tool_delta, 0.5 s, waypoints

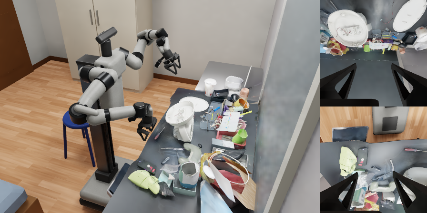R -70 947 1110, 0 100 -5, 36 4 93, 89. L 106 713 1446, 54 82 -19, 29 2 96, 89. Camera 1123, 0 56 83, 100 0 0

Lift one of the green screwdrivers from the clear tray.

L423610537499492433500
